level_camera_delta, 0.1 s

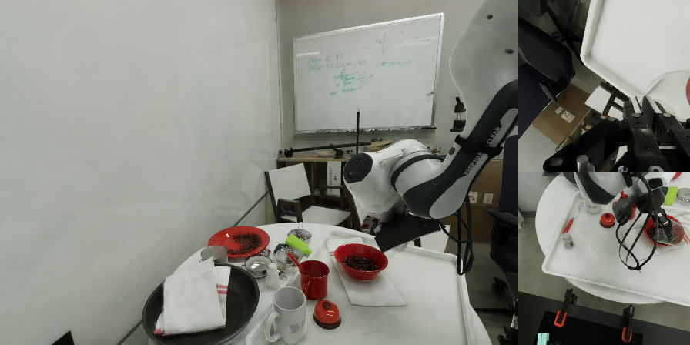R 400 368 651, 58 70 40, -81 53 25, 6. Camera 546, -1 24 97, 100 6 0

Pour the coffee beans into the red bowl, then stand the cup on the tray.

R526503464475501519494
